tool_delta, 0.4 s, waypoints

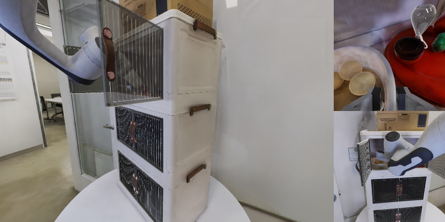R -127 24 644, 56 71 42, 44 17 -88, 18. Camera 629, 0 20 98, 100 -1 0

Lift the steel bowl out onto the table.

R500499501500499500482
